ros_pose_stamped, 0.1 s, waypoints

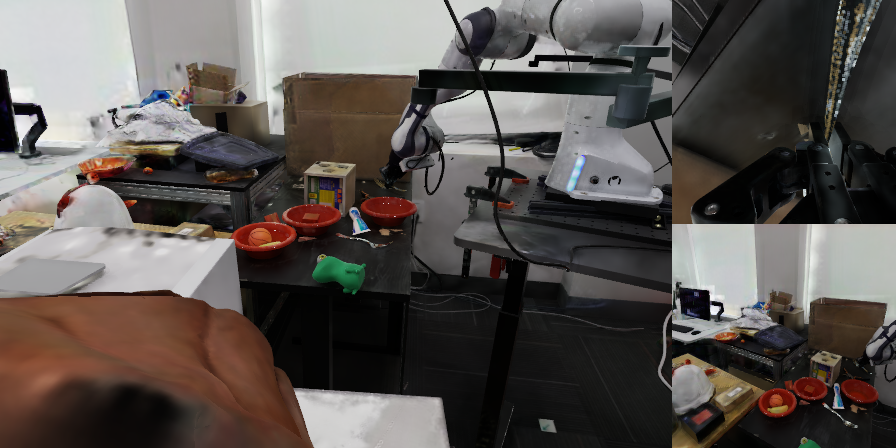R 623 -418 21, 34 -19 -92, 49 87 0, 11. Camera 5 1104 558, 45 -80 -39, -87 -49 0
pose: {position: {x: 0.6231, y: -0.4180, z: 0.0205}, orientation: {x: 0.251, y: 0.947, z: -0.051, w: 0.195}}
gripper: {position: 0.0106}

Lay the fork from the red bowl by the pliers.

pose: {position: {x: 0.6228, y: -0.4179, z: 0.0205}, orientation: {x: 0.246, y: 0.949, z: -0.052, w: 0.190}}
gripper: {position: 0.0280}
